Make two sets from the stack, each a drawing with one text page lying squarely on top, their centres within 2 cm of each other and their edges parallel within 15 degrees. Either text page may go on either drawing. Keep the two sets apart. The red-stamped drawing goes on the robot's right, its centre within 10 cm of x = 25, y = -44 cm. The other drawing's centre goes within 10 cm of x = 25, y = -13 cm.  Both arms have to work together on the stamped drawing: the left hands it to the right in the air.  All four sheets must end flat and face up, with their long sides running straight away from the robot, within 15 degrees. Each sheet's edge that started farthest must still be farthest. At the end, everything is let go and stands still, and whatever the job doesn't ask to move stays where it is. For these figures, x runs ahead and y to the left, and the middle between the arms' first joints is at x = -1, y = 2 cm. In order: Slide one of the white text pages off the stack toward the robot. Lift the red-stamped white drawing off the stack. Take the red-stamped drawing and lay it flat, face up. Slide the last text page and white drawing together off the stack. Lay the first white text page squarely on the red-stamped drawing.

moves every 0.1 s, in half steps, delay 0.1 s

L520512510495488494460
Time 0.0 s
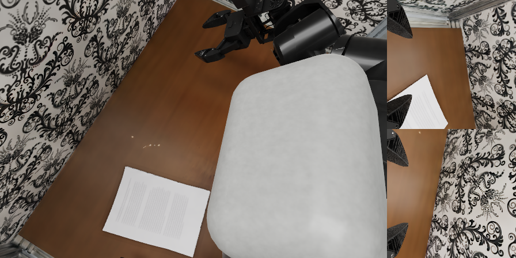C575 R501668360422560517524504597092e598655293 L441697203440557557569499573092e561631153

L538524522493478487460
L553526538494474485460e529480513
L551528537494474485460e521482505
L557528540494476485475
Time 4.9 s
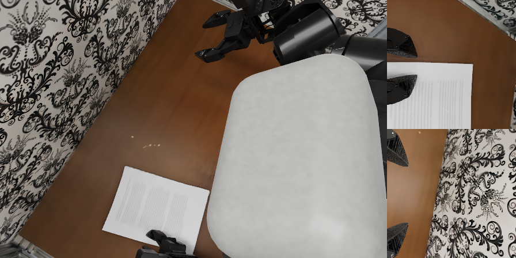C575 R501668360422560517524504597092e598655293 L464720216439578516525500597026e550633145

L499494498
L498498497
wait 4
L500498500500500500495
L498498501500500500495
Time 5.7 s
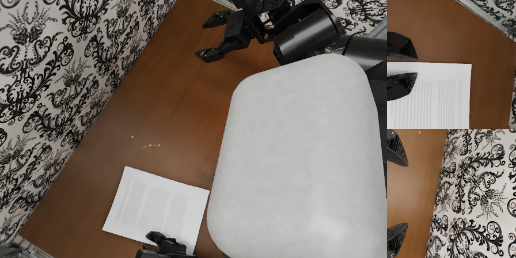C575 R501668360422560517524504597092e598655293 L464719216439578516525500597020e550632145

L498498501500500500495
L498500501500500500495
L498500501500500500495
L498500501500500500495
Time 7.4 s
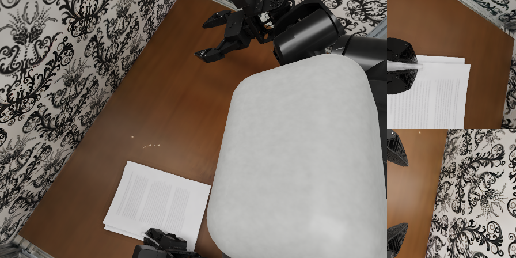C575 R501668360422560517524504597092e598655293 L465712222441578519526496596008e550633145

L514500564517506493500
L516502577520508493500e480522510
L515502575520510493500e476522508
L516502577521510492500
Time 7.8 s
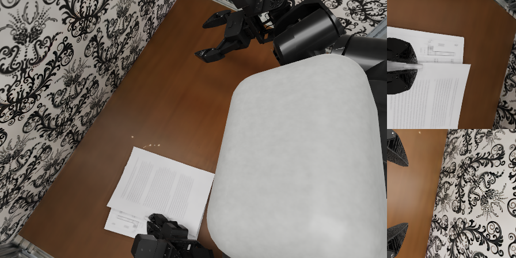C575 R501668360422560517524504597092e598655293 L467712235445578530530484594008e548637148

L515502571520510490500
L516504573520510490500
L515502575521510492500
L517502574521508492500
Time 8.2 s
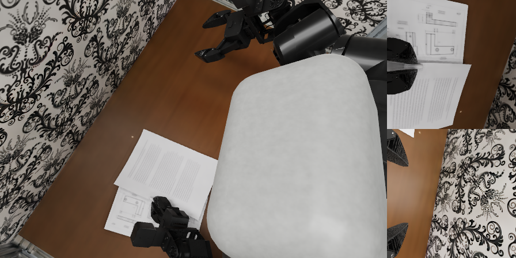C575 R501668360422560517524504597092e598655293 L471713249453576545535469588008e544641151

L514504574521508492500
L515504575520508490500e470524517
L515504571520508490500e467524516
L515506571518510494500
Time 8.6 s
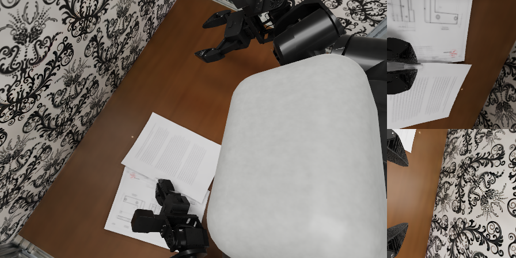C575 R501668360422560517524504597092e598655293 L474713264461571559537454581008e540645155

L516510573517508493500
L513508559514506495500
L509512553509504496500e476518522
L511518556508502497500e474520526
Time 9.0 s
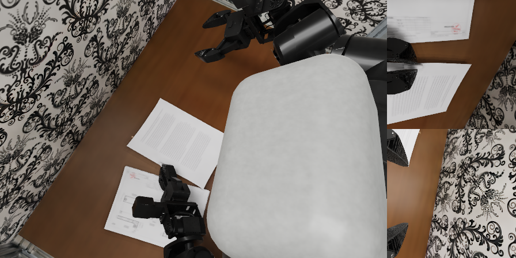C575 R501668360422560517524504597092e598655293 L476715276467566567539445574008e537650160

L510518552
L515520544
L509508526500502500519
L504500512500502500519e478504496
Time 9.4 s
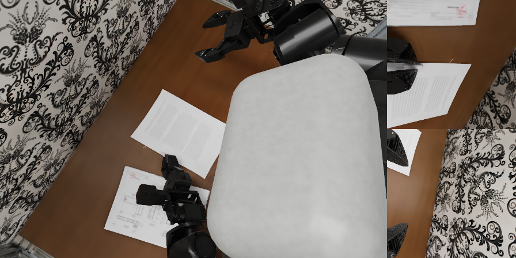C575 R501668360422560517524504597092e598655293 L478719284468565569539443572010e533653165

L501492504500500500518e473500487
L501490502500500500509
L503464500
L499438498
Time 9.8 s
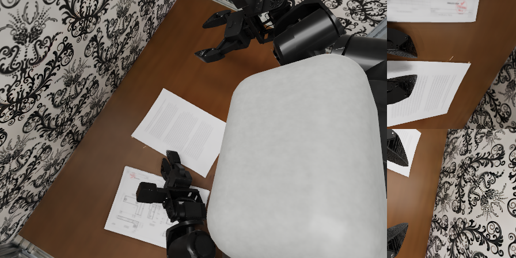C575 R501668360422560517524504597092e598655293 L478718285468565569539443572029e530653164

L483426473
L470426448
L472458458
L487484485
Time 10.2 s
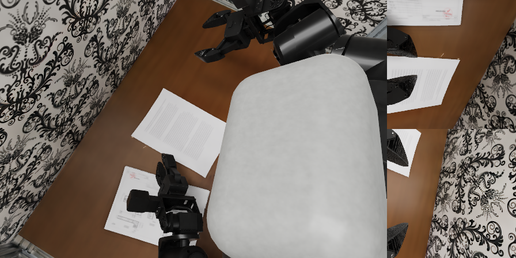C575 R501668360422560517524504597092e598655293 L475705279468565569539442572030e529650158

hold
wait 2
L495506479495498504500e513494493
L478524422481490511500e543480481
L461542348460480519500e578458468
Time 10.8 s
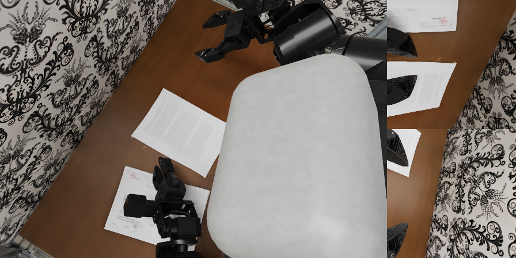C575 R501668360422560517524504597092e598655293 L473705274465566566540446574030e531648155

L457548281443474524500e599438463
L462534251436474524500e601424462
L476516263440478519500e585426468
L488500338459486512500e555446480
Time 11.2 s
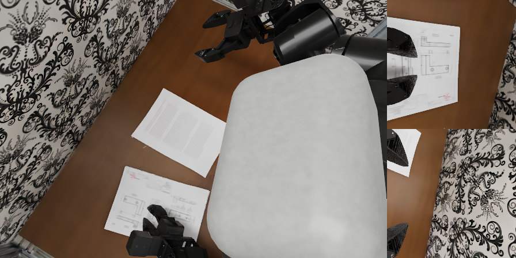C575 R501668360422560517524504597092e598655293 L464713232445578530532487594030e547638149

L498496430484494505500e524476492
L501498484
hold
hold
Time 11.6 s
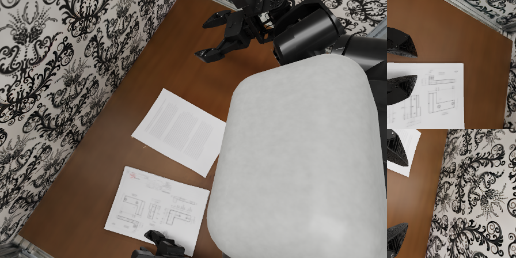C575 R501668360422560517524504597092e598655293 L463712217441579518528500596030e553632147

hold
L501512502500498500500
L501520502
L502522503
L502518503e480504490
L502512503500498500500e478504486
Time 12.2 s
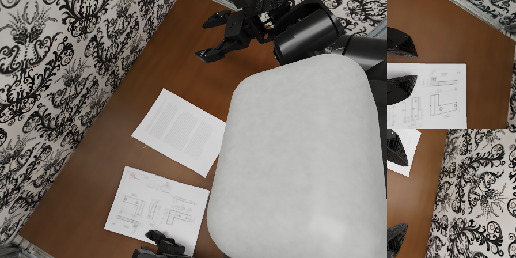C575 R501668360422560517524504597092e598655293 L463715217441579517527500596030e553632147

L502512503499498498495
L501512504502500499495
L501514502500500500495
L501514502500498500495
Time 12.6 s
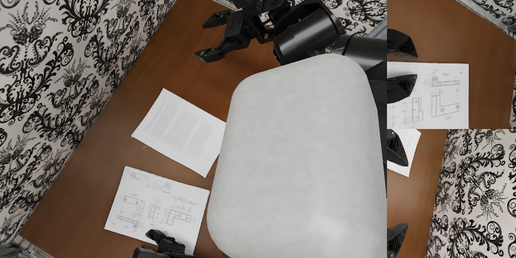C575 R501668360422560517524504597092e598655293 L464718217441579516526500596026e551633146

L502508503500498500495e488502494
Le489500491
hold
hold
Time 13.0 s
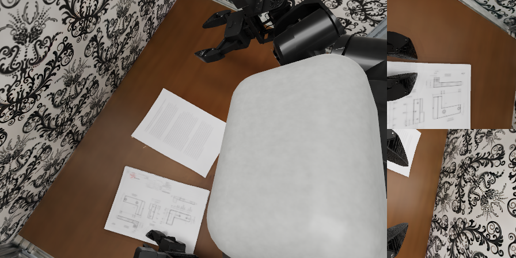C575 R501668360422560517524504597092e598655293 L464719217441579515526500597021e549633146

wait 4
L498498501500500500495
L498498501500500500495
L498498501500502500495
L500498500500502500495
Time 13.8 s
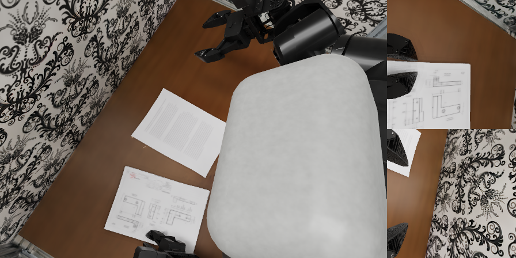C575 R501668360422560517524504597092e598655293 L464719217441579515526500597017e549633146

L500498500500500500495
L500500500500500500495
L500500500500500500495
L500500500500500500495
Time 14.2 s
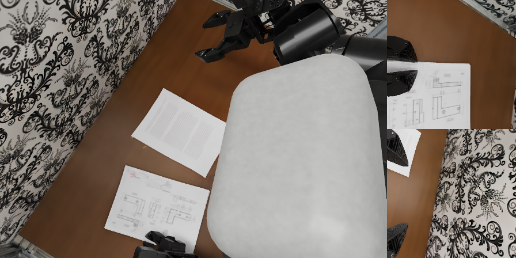C575 R501668360422560517524504597092e598655293 L464719218441579516526500597011e549633145

L500500500500500500495
L500500500500500500495
L500500500500500500495
L500500500500500500495
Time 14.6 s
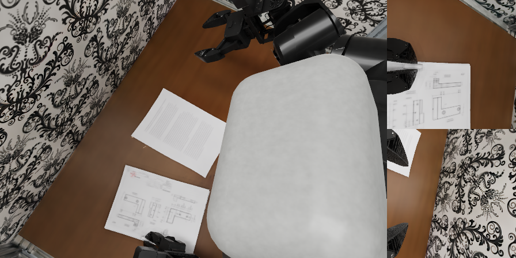C575 R501668360422560517524504597092e598655293 L464719218441579516526500597008e549633145

L499500498500500500509
hold
hold
hold
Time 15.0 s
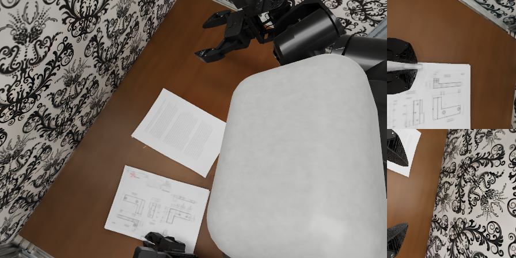C575 R501668360422560517524504597092e598655293 L464719217441579516526500597008e549633145

hold
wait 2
L500480500
L498458501
L479444512507500500500
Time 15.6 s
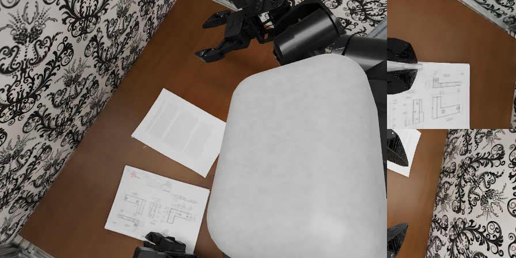C575 R501668360422560517524504597092e598654293 L464717218441579516526500597008e549633145

L464442521512502499500
Re515494511 L459450518510502500500
Re517494513 L456450525513502501500
R505500504 L457450533516502498500
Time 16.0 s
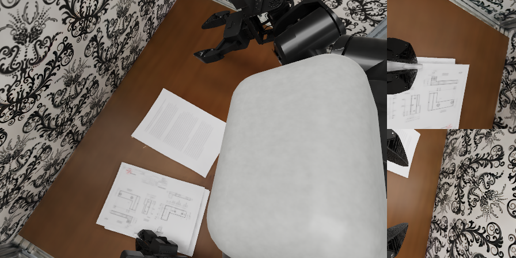C575 R501668360422560517524505597092e599654294 L460707222444579523528492596008e546634145

L453444537518502497500e458526503
L464460521512500499500e466518500
R501504477502498506500 L465460523513500501500
R502508459504498512500e544478424 L473456537516502495500
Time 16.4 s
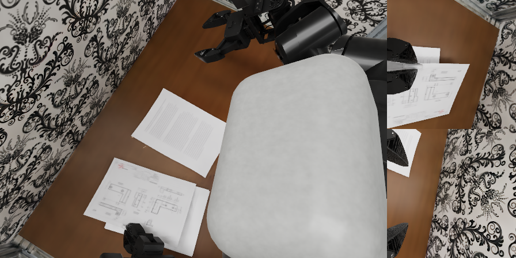C575 R501668360421559517524504597092e601653292 L453698229447578533529480594008e540638146

R508518447501500514500e557464409 L463444541519500496500
R513516466500500507500 L470460527513500501500
R514518458501500509500 L474466529514500499500
R507514445505498516500 L480460544518500494500
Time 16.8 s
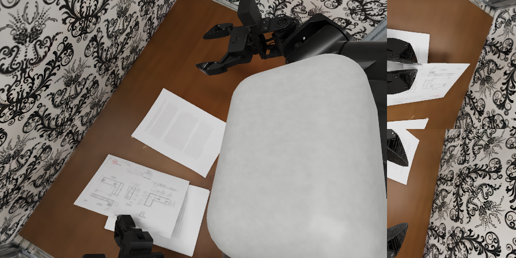C575 R501669352416551518522503597092e609648279 L449690236449575543529468590008e534643148

R514532428499498516500e592414453 L472450550521500495500
R514530451499498508500 L477466534513500498500
R511528447499498508500 L480470534513500498500
R508518443502498516500e540446476 L484464549518500494500
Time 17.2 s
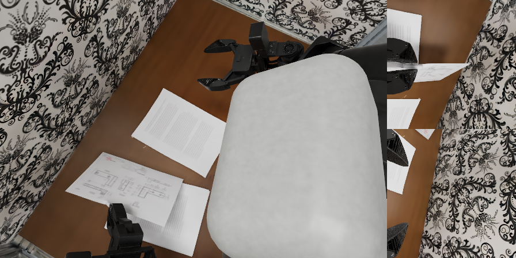C575 R502671342410541518520502598092e622635271 L446682245452571552528456585008e528647152

R513528429500498517500e540444481 L482456557520500493500
R511528450499498508500 L488470541512500496500e469512512
R507526448497498510500 L490472544513500498500
R502514444502498516500e519476506 L493468555518500494500
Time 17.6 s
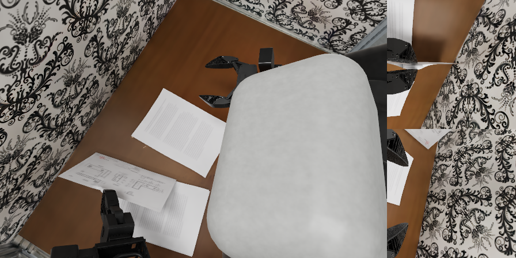C575 R503673331406530517518501598092e628627267 L443675254455566560527446580008e522650156

R506528434499500516500e523478515 L491460566521500492500
R505522452499498508500 L493474545514500495500
R500522453499498508500 L497478547514500495500e480508517
R494514448502500513500e504504519 L501474559518500494500e480510520
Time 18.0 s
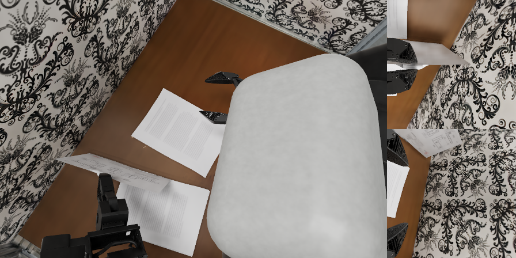C575 R503676320403521516516500599092e630625268 L442669264458561567524436573008e518653162

R494524438499502516500e503510525 L505468571520502493500
R498518452500498510500 L504480549512502496500
R491520457497500507500 L506482550510500497500
R484514455500500510500e494520522 L510482562512500496500e484508526
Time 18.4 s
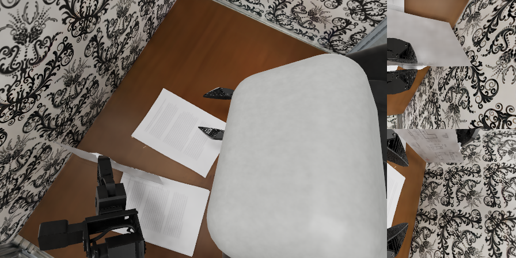C575 R501679309402512515515499599092e630626270 L442664275460555574523428566008e515655167

R480520442498500511500e490528530 L518478576514502495500e478508528
R488516459500498507500 L514488549508502497500
R481514464498500504500 L518492549
R478512469498504504500e488522521 L516494553503500498500
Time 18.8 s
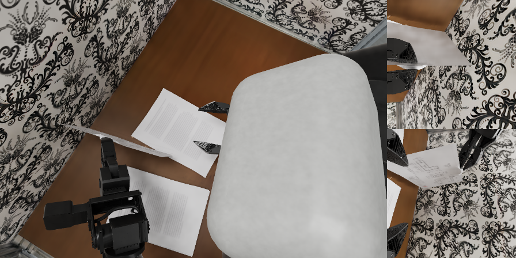C575 R498681300401506514514499599092e627631273 L445661286461550577521423561008e513657172

R477510465499504506500e489524533 L522492558505500496500e479504518
R482510469 L516494543e472498503
R485508476498500504500 L517500534
R489506485e494516529 L514500529500502500500
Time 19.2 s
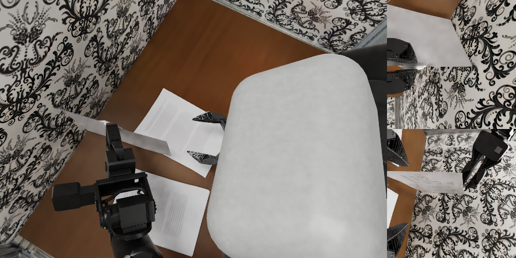C575 R494683293401502515515499599092e625635276 L448659295461549578520422559008e510658176

R492508489e498514541 L510498525
R493508487 L509498519e478496494
R496506491 L506500515e472494488
R498508497498502501500e495510531 L507504513
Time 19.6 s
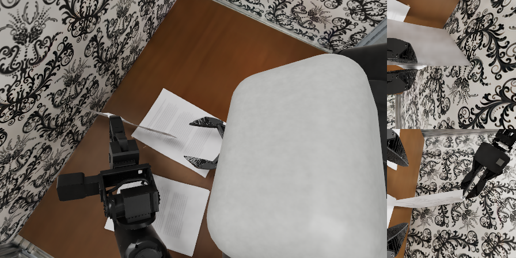C575 R492683290401501515515499599092e624637281 L449659300461549578519421559008e508658178

R498506497e495512538 L507502513500502500500
R497506492 L504500512
R496506495 L504500512
R500508500 L504500509e483496493
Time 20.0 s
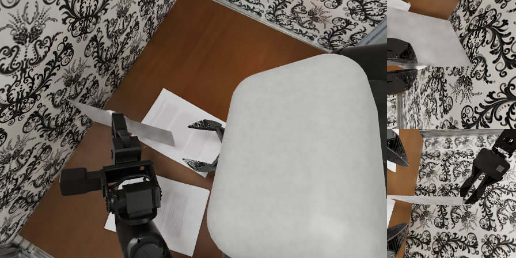C575 R491684288401500515515499599092e623639285 L450659302462549579520421558008e506658178

R501504504e498506521 L501500504e482494489
R502504506e498504521
R501504504
R501502504
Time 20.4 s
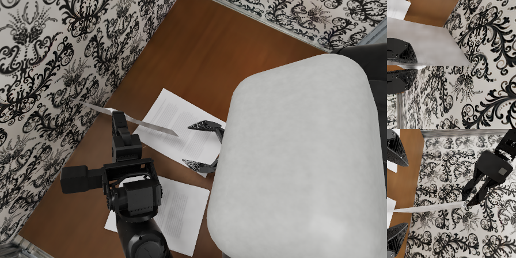C575 R490684288401500515515499599092e623639287 L451659303462549579520421558008e504657177

R502502506
R504502505
R502502503
hold
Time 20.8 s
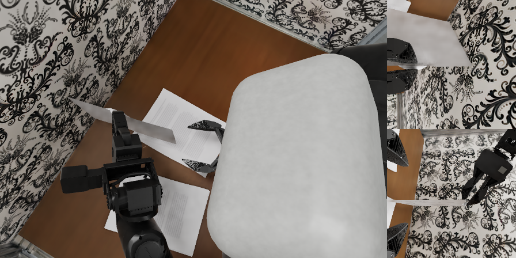C575 R490684288401500516516500599092e623639287 L451659303462549579520421558008e504657177

hold
hold
R484500509501502502473
R471500514501502502473
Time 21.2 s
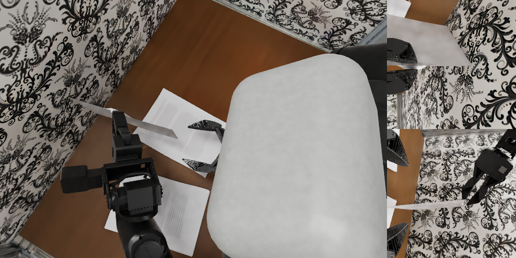C575 R490684288401501516516500599091e622639287 L451659303462549579520421558008e504657177

R467500516498504501478
R473498514498504501490
R477498509e486514525
R481498509e488512531
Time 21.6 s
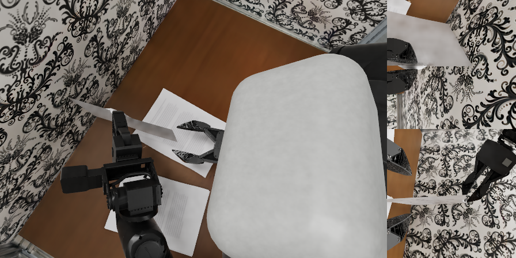C575 R485685291402500518518500598066e619642287 L451659303462549579520421558008e504657177

R485498503
R488498504
R488498504
R490498503500502500500
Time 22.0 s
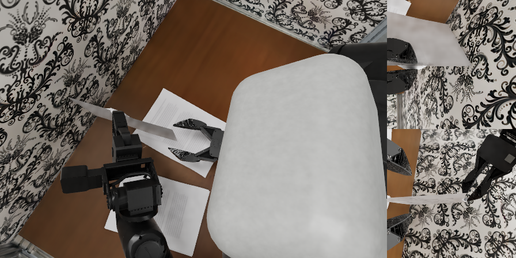C575 R482685293402500518518500598066e618644291 L451659303462549579520421558007e504657177

R490498503500502500460e492506516
R490496503501500502460e492506520
R493496500501498502460
R497498500500500500460
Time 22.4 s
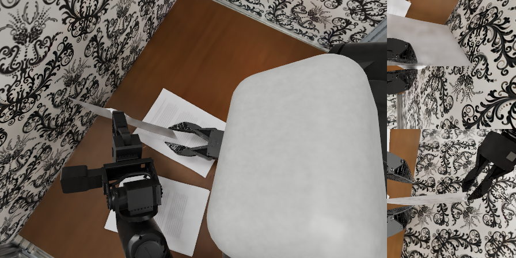C575 R481684293402500519519500598033e617644293 L451659303462549579520421558007e504657177

R499500498500500500473
R499500498500500500486
R499498498500500500492
R500498500500500500492
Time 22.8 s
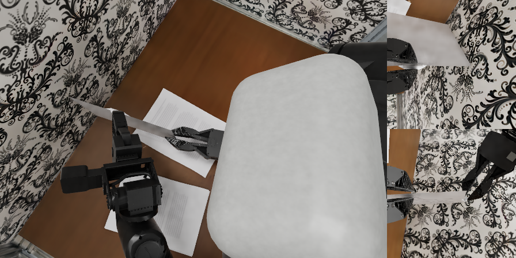C575 R481685293402500519519500598009e616644293 L451659303462549579520421558007e504657177

R500500500500500500492
hold
L502500499502500499531
L502498496502500499531
R512484521507502500492 L508486477500500500524
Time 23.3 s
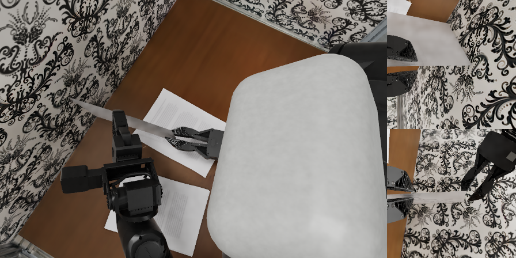C575 R481685293402500519519500598009e617644293 L451659303462549579520421558021e504657177

R524470540515506497492 L514472458501498502509
R533462555519508496492 L499470451
R533458555519506496492 L486478453e485484456
R532462554518506494492 L474480454e481482460
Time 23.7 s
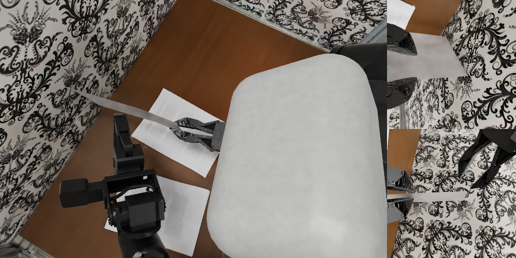C575 R485679300403500522522490597009e622640296 L452655295462548579520421558037e505656171

R533464555521506495492 L476482460
R537466557523508494492 L477484465
R536468560524508492492 L476486468
R535470559526506491492 L486490481
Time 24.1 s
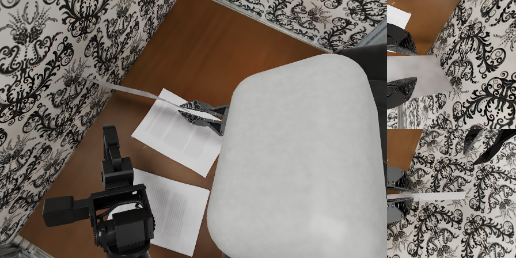C575 R492672311404501527526475593009e629632300 L448651288462548579519421558038e502653165

R536474563529506492492 L494494492
R528480552524506492492
R528486552525506490492
R532484558529506489492
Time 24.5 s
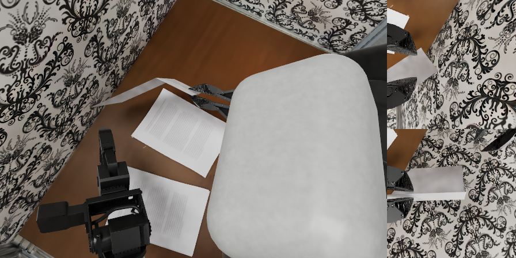C575 R498667322405501532528457586009e634625303 L447651286462548579519421558038e501652163

R525488548524504492492
R525490548523506491492e514478495
R531490559529508489492e515474494
R525492544521506492492
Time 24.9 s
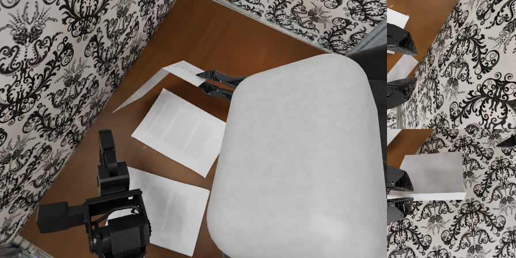C575 R503665332406501535528440575009e637619305 L447650286462548579520421558038e501652163

R523496545523504491492
R528494556531504488492
R522494544521504492492
R522498544521504492492
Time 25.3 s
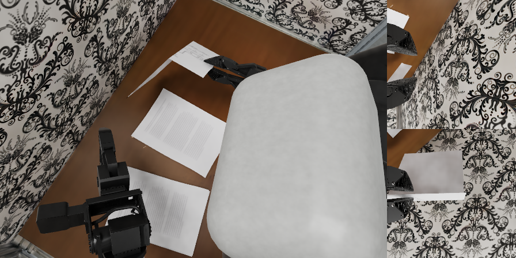C575 R508664342408501539526427563009e639615305 L447650286462548579520421558038e501652163

R528500556531506488492
R523500545522506489492
R522500544520504490492
R527502557528504487492
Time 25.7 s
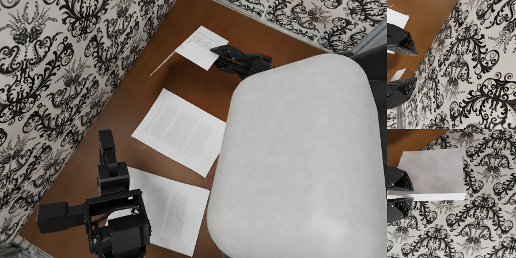C575 R513663350409501542522416550009e640613306 L447650286462548579520421558038e501652163

R521504546523504491492
R521504546522504489492e500500497
R527508557529504486492e500500500
R524504550523506491492
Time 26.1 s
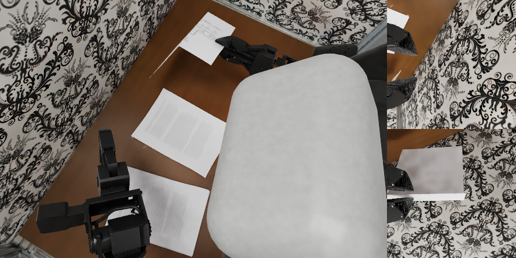C575 R517664360410500544516407534009e640612307 L447650286462548579520421558038e501652163

R521510546520504490492
R526514556527504486492
R522512551522504489492
R527518537516502488492
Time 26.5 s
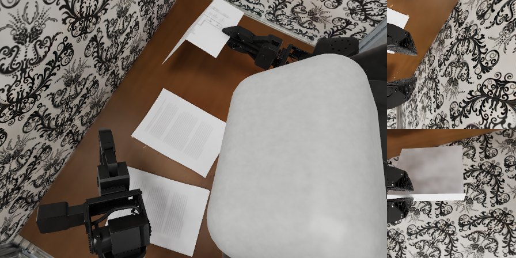C575 R522667369412500547509402518009e640612308 L447650286462548579520421558038e501652163

R539532536520502483492
R543534535520502483492
R545538514509502486492
R550544498504500485492
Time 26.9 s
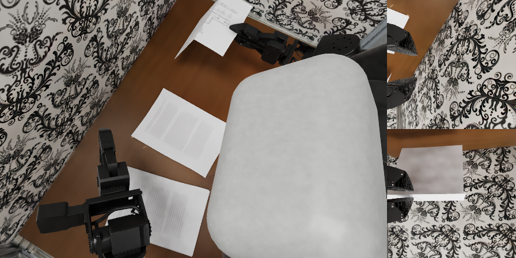C575 R529672375412503548499400506009e640611310 L447650286462548579520421558038e501652163

R557552490501500484492
R538534495500502490492
R535534487496502491492
R541542478495500489492
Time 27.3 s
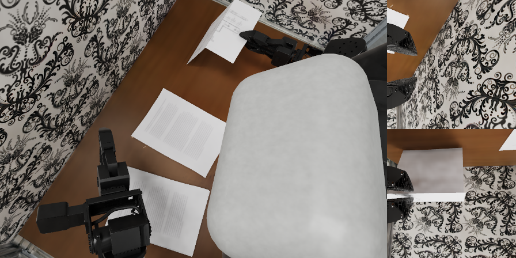C575 R538680374413510548491401505009e641608309 L447650286462548579520421558038e501652163

R552554472492500486492
R535540480493500490492
R534538483495500489492
R541546478493500487492
